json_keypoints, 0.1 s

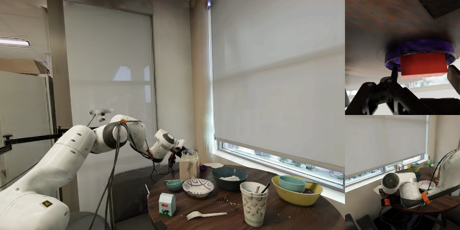R 796 325 28, 68 -36 -64, 51 86 6, 72. Camera 167 -568 416, 45 89 -5, 89 -45 -4
{"arm": {"points": [714.6, 368.2, 105.2, 773.2, 286.0, 25.8, 819.5, 364.9, 31.1]}}

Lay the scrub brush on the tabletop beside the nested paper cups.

{"arm": {"points": [713.0, 369.5, 104.5, 771.5, 287.3, 25.1, 817.6, 366.0, 30.1]}}
